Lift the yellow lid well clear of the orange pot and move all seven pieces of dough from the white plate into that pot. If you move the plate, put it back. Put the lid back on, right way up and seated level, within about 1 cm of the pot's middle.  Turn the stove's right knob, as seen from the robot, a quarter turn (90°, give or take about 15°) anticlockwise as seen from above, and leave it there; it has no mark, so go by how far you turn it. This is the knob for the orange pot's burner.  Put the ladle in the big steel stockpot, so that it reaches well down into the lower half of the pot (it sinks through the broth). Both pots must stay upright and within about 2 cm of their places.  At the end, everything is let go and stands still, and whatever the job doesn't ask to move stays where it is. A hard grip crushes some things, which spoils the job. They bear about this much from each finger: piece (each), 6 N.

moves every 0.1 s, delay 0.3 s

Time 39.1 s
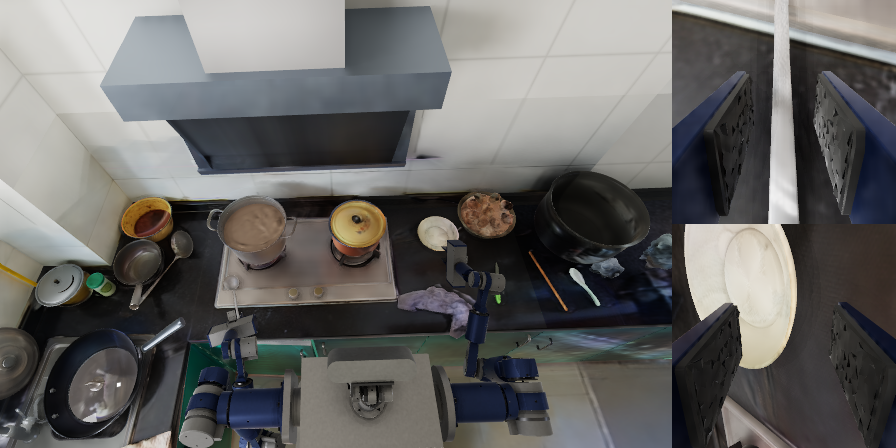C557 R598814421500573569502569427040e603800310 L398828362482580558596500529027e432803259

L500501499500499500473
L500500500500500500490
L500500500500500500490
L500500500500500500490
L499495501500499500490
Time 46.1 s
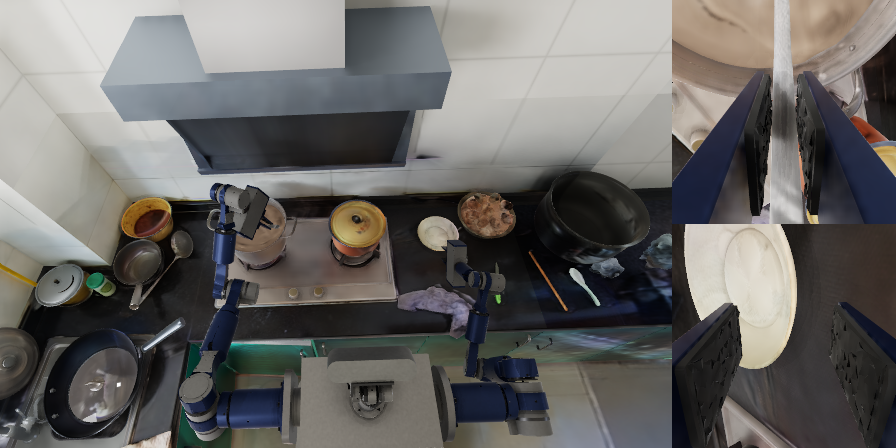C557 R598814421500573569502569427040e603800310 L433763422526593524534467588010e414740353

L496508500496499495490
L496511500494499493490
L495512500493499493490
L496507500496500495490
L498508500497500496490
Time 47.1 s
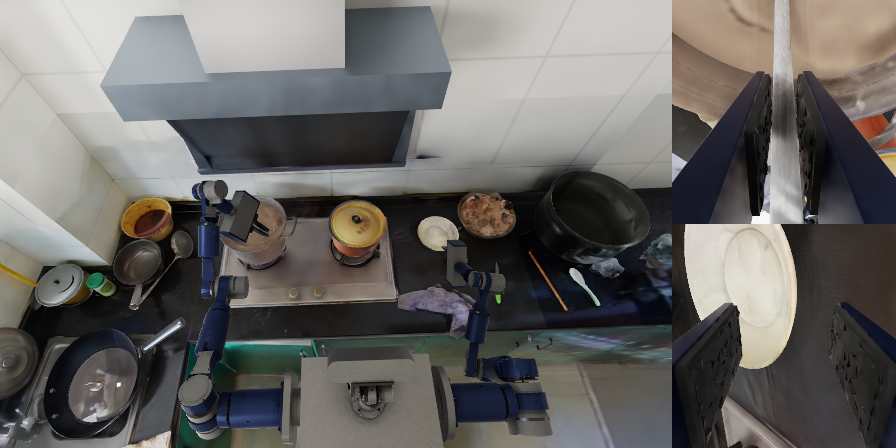C557 R598814421500573569502569427040e603800310 L429775422546588508525479594010e407736353

L500501500500500500520
L500499500501500500508
hold
hold
hold
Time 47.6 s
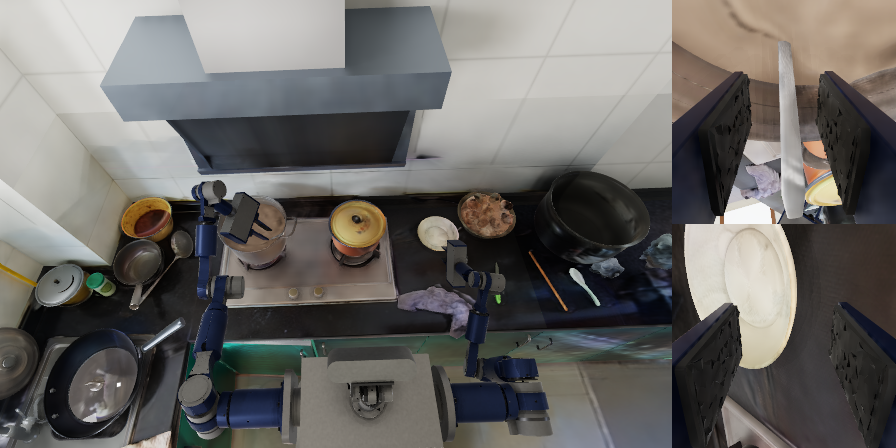C557 R598814421500573569502569427040e603800310 L429777422549587506524480595029e404735353

L497495500
L494490499
L494490499
L494490498500500500514
L494489495500500500514
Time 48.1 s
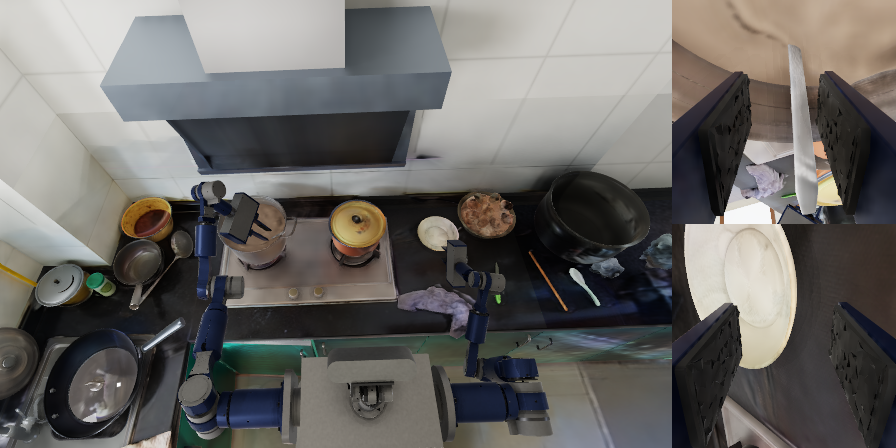C557 R598814421500573569502569427040e603800310 L428777422548587506524481595029e404735353

L494488495
L494489495e490497499
L494489495e489497498
L493489494
L495492496
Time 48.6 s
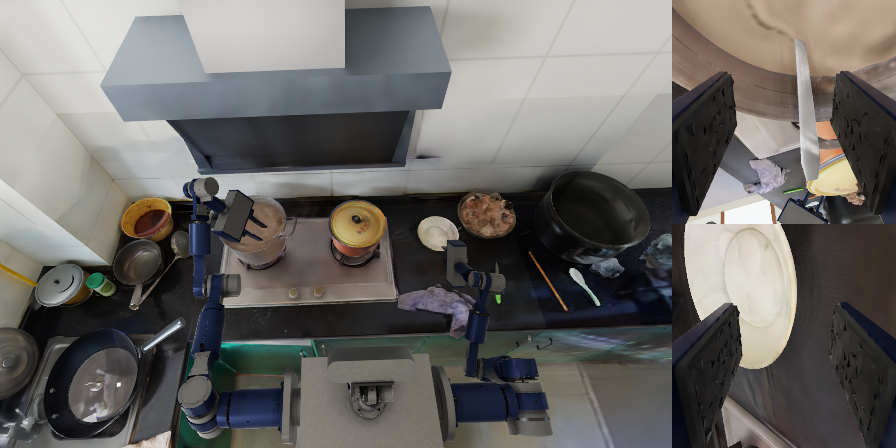C557 R598814421500573569502569427040e603800310 L425771420549587506524481595043e402732353

L496493494500500500506
L496492490500500500506
L496494491
L498498496
hold
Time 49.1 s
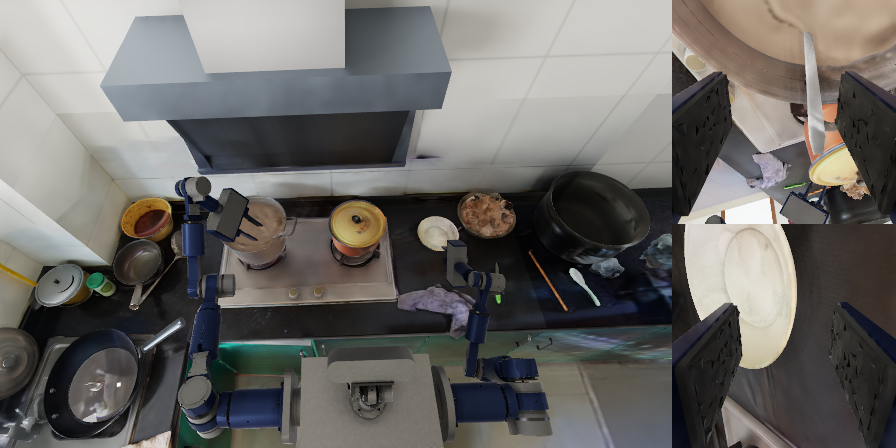C557 R598814421500573569502569427040e603800310 L423765416548587506524480595048e399732352

hold
hold
hold
hold
hold
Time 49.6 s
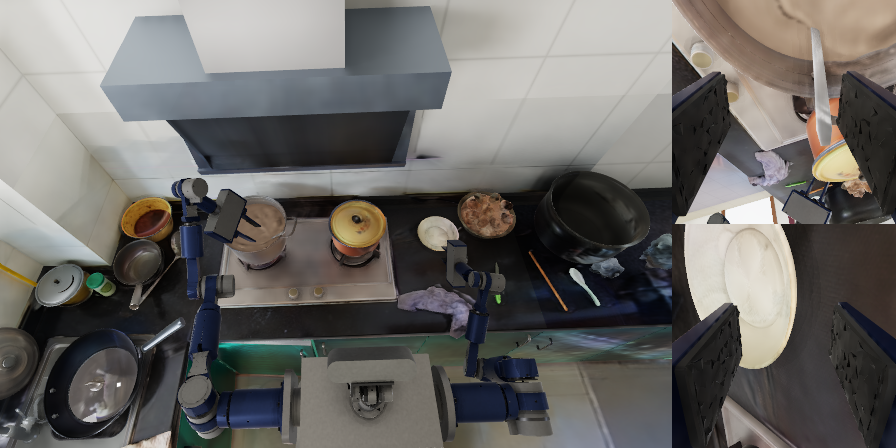C557 R598814421500573569502569427040e603800310 L422764415548587506524480595048e398733352

hold
hold
hold
hold
hold
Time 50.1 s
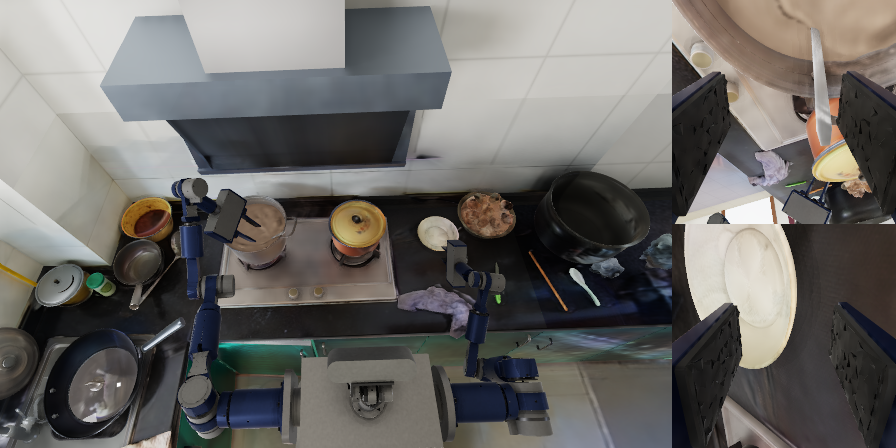C557 R598814421500573569502569427040e603800310 L422764415548587506524480595048e398733352

hold
hold
hold
hold
hold
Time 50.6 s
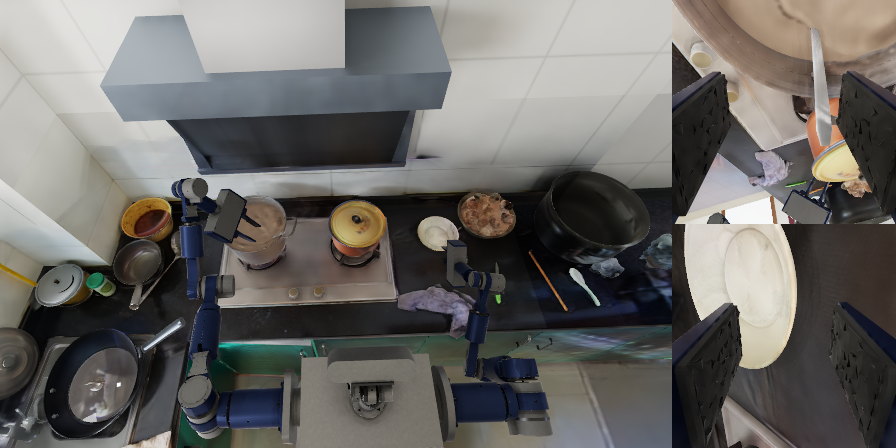C557 R598814421500573569502569427040e603800310 L422764415548587506524480595048e398733352

done
